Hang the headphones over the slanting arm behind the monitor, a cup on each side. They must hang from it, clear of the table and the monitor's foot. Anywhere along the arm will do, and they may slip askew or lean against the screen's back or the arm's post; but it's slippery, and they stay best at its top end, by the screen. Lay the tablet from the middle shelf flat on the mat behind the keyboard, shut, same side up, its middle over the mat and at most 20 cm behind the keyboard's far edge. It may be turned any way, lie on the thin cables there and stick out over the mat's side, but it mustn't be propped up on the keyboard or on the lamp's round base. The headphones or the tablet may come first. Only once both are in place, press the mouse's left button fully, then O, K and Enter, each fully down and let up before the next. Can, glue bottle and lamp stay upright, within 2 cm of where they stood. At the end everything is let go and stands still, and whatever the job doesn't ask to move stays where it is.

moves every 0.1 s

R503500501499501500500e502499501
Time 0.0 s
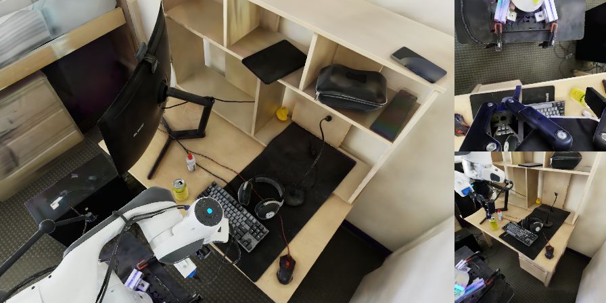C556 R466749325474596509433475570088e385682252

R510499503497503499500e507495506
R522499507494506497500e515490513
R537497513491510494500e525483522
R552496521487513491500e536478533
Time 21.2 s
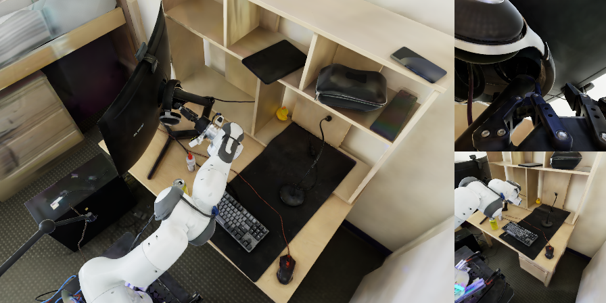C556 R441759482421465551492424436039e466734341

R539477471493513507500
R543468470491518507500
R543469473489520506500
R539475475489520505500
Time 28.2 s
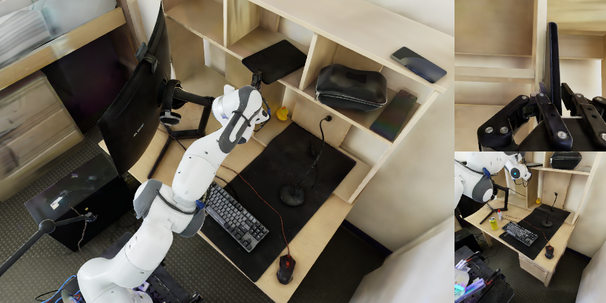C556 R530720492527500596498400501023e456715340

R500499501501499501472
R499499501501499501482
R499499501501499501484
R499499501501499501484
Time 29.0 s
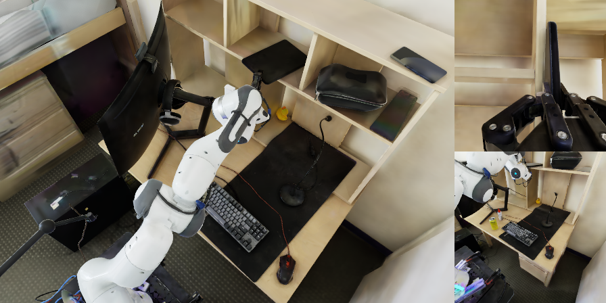C556 R530720492527500596499400500015e456715340

hold
hold
hold
hold
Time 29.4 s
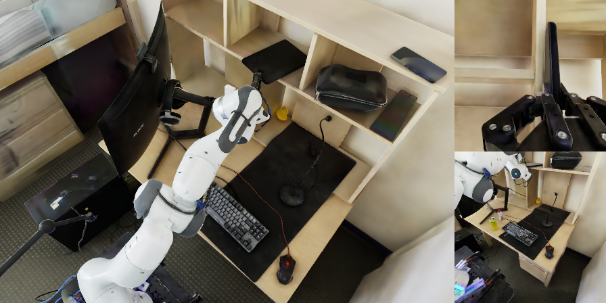C556 R530720492527500596499400500015e456715340

hold
R497490498
R496481497
R484478489
R472475480
R466475475
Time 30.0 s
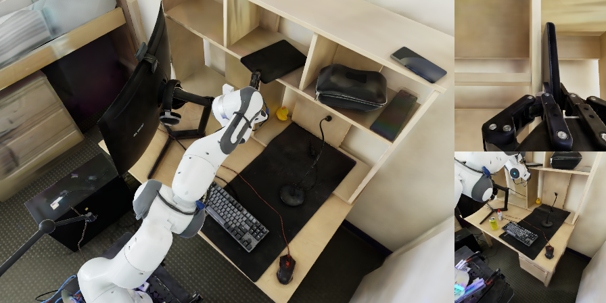C556 R527719491527499596501400498015e456712338

R461478467
R458480462497499497490
R454482458498499496490
R463483464498499495490
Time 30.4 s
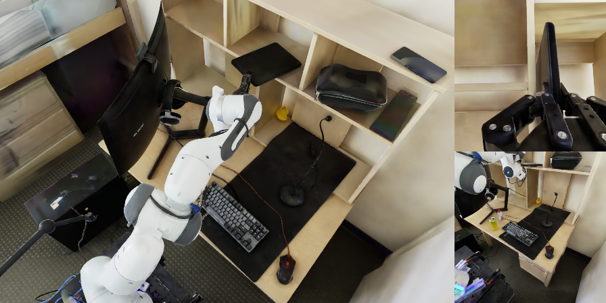C556 R518717485527500596504400499015e455701329

R468485458498499495490
R472486452498498495490
R473486445499498495490
R478486453499498496490
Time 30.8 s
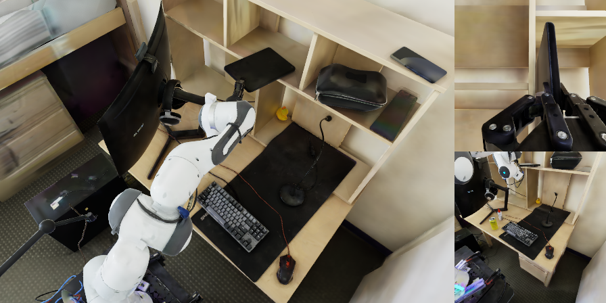C556 R512717476525501597502400501015e449691319

R479487449499497497490
R480487447498496498490
R481489442498495498490
R484489452498496498490
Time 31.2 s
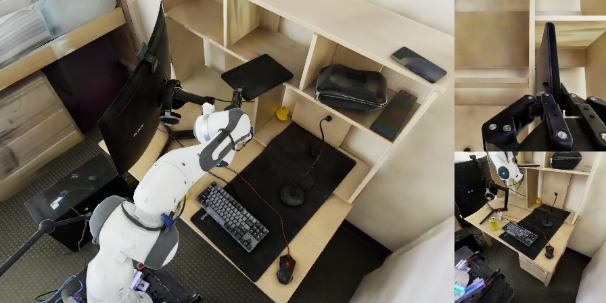C556 R510716464521502598503400502015e442683310

R484491450498496498490
R483492448497496498490
R483493443497495498490
R486493452497497498490
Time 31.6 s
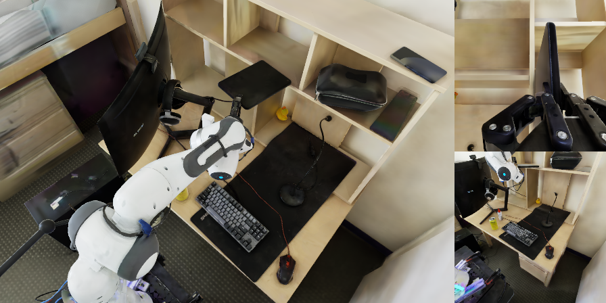C556 R508716452516503599504400502015e433677304

R488498450496496498490
R490503448495495499490
R492507443495494500490
R495507452495497500490
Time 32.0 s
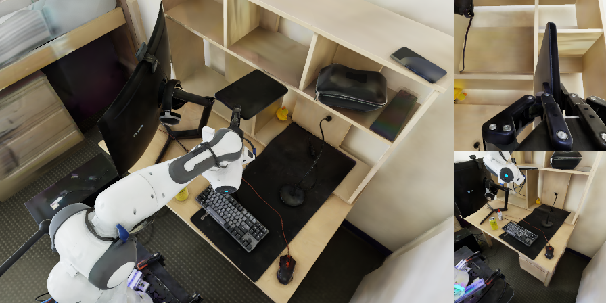C556 R506719440510506599504400506015e424674300

R499511457496495500490
R501512462496493500490
R505516463497491500490
R506509471498494500490
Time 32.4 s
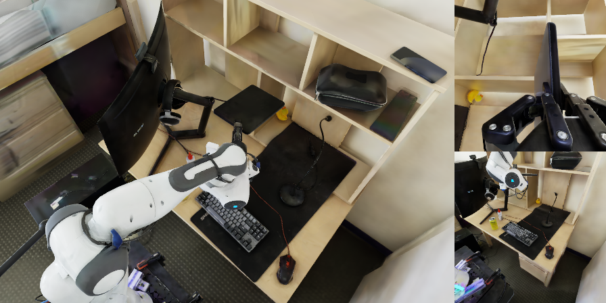C556 R507727430501512599506401512015e422673298

R511513478498494500490
R514518486498493500490
R517524490498491501490
R517517494500493501490
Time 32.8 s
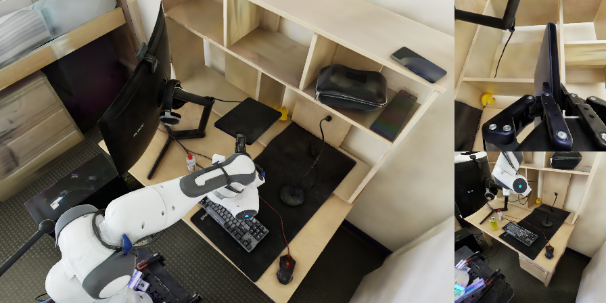C556 R508738424493517598506402518015e427674298

R522517497500493501490
R526517500500492501490
R528520501500490501490
R525511502501493501490
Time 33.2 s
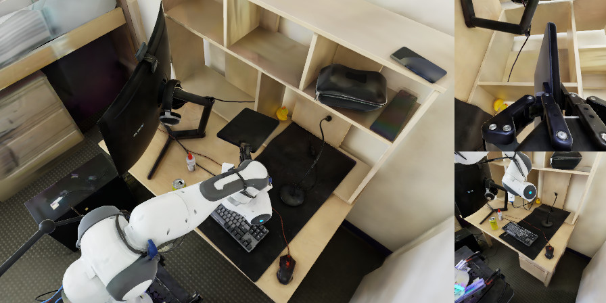C556 R512749423484521596507403523015e438677298

R527514502502493501490
R527517502501492501490
R527521502500491501490
R524512504501493501490
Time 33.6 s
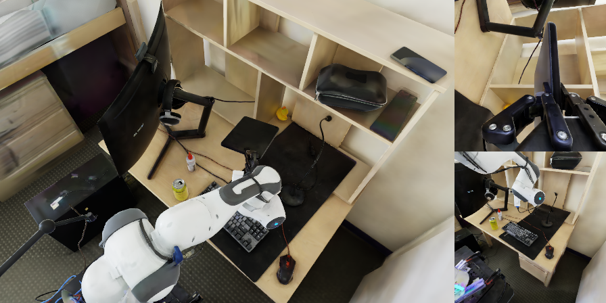C556 R517760421475524594507404527015e450683298

R525514505501493501490
R525517505501492501490
R526521505500490502490
R523513506501493501490
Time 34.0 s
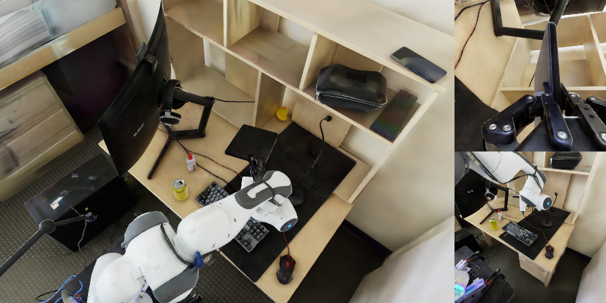C556 R521770420467526591507405530015e461691299

R524516507501493502490
R523519507501493501490
R523523506500492501490
R521514507501494501490
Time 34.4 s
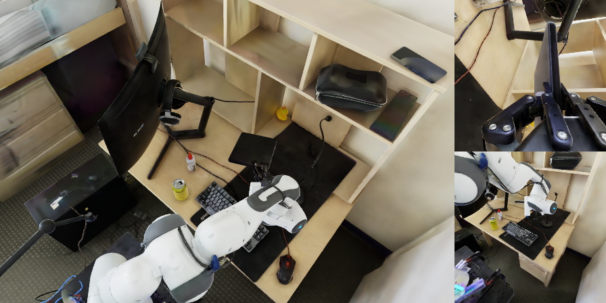C556 R525781419459529587506406534015e470700301

R520517507502496501490
R518519507502496501490
R517524507502496501490
R515515507502497500490
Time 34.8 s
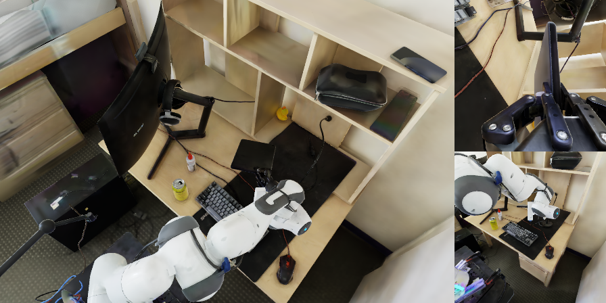C556 R528793419455529585507407536015e476708303

R514517508503498500490
R513520508503499499490
R511522507504499499490
R510516507504499498490
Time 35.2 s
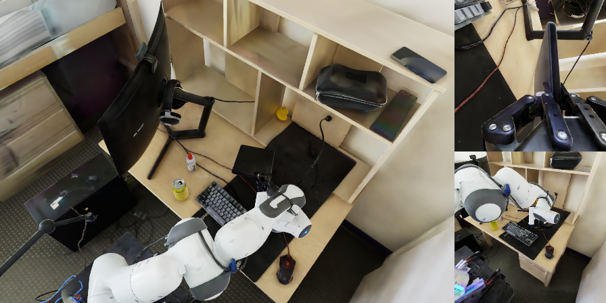C556 R529804419454529584508408537015e480716305

R510514507505499497490
R511509507505499497490
R511505507505500497490
R510502507504500496490
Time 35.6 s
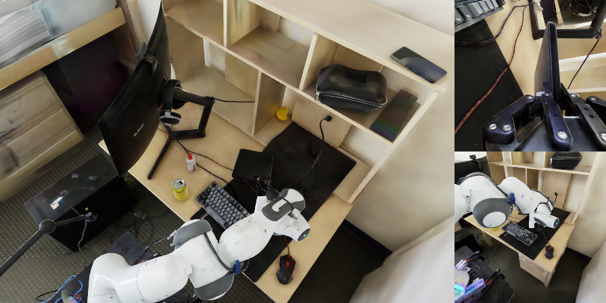C556 R529812419453529583509407537015e483722306

R510499507504500496490
R509497507504500496490
R510495507504500496490
R510495507504500496490
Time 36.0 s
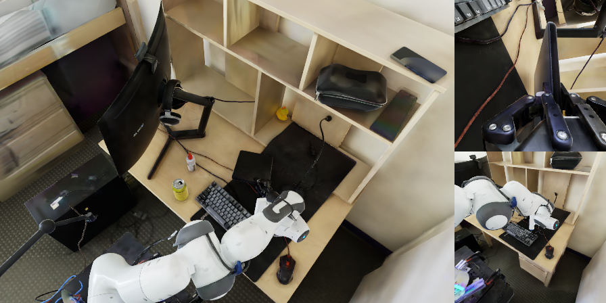C556 R529816419453529583509407537015e484725306

R510495507504500496490
R509495507504500496490
R509492507504500496490
R509489507504500496490
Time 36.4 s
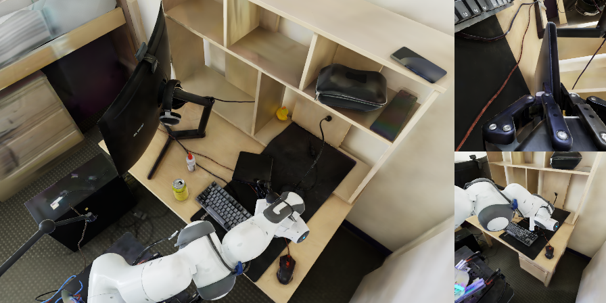C556 R529818419453528583508407536015e484727307

R509488507503501497490
R509488507503501497490
R509488507503501497490
R509488507503501497490
R508489506503501497490
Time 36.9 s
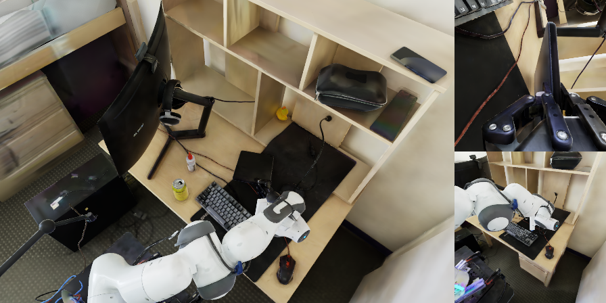C556 R530817420453529584507407536015e484727307

R506491505503501498490
R503493503
R501496502
R499497501
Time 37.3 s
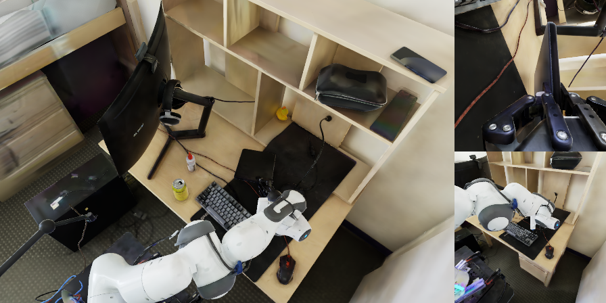C556 R532816421454528584505406534015e484727307

R499498501
hold
hold
R499500499
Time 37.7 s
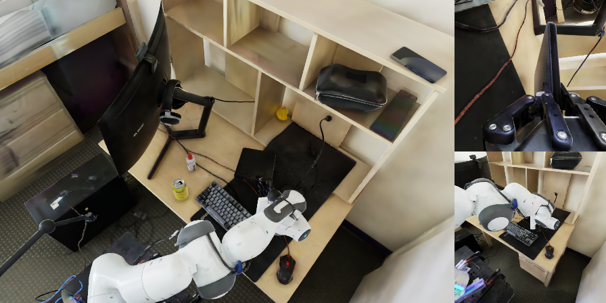C556 R531816421454527585506406533015e484727307

R499500498
R499500498
R499499498
R497507498
R495515497500500501490
R495521497498500502490
R495525497496500502490
R498525496492500503514
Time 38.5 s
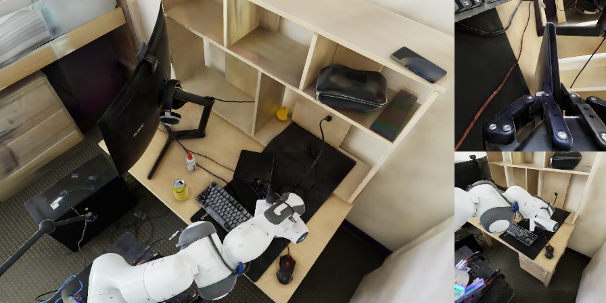C556 R530820420454527585507406534015e485729307

R500525495488500503507
R501528495483500504518
R501533494479499504511
R502534494477499503516
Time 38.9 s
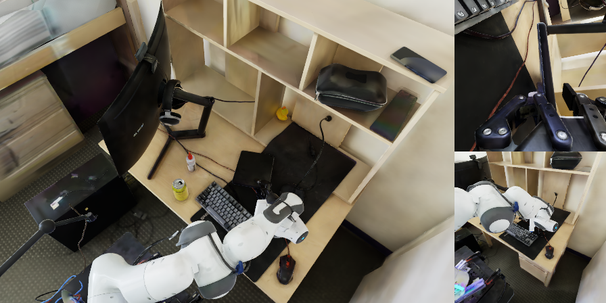C556 R530824419453531583512409541033e485730308

R503534495475498503507
R503533496475499502511
R504532496475499502500
R505531496475499502509
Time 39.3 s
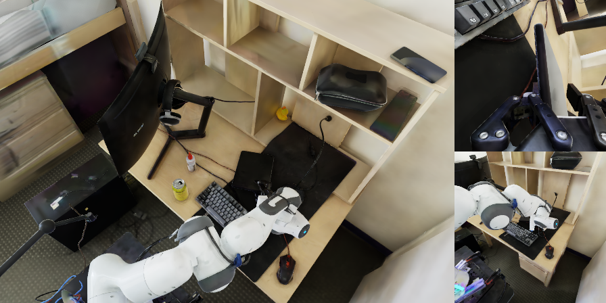C556 R529829419451542576514418555045e483730312

R506530496475499502505
R506525497480499501500
R506521497485500500500
R506518491489500500500
